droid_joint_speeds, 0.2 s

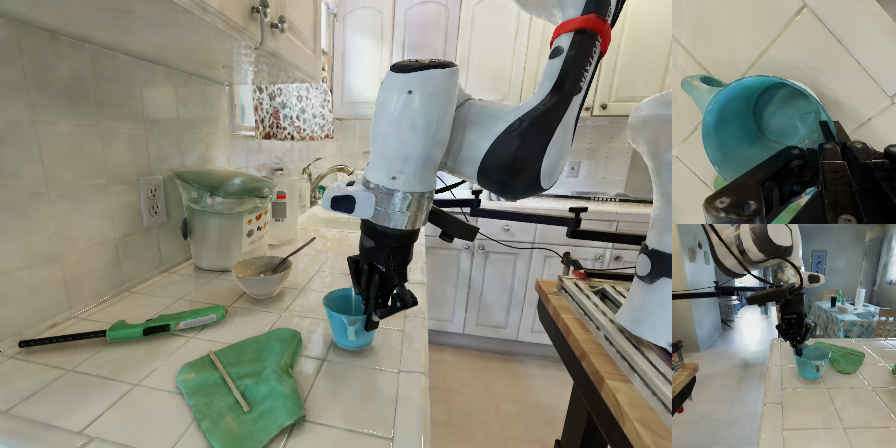R joints 20 14 2 -140 -32 157 4, 467 177 59, 15 -15 -98, -71 67 -21, 4. Camera 402 618 311, 25 -94 -23, -96 -27 1

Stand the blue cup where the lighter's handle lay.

[0.00, -0.01, 0.00, 0.00, 0.02, -0.01, 0.00, 1.00]
